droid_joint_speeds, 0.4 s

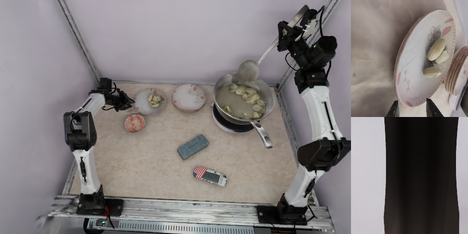R joints 1 115 127 5 -23 10, 579 -321 531, 88 41 26, 44 -90 -6, 9. L joints 3 129 102 -36 35 -41, 532 333 75, 40 -56 -73, 42 -60 68, 27. Camera -127 42 965, 54 4 -84, 5 -100 -1

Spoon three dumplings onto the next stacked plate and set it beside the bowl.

[0.00, 0.00, 0.00, 0.00, 0.00, 0.00, 1.00, -0.18, -0.25, 0.01, -0.08, -0.20, -0.36, 0.72]
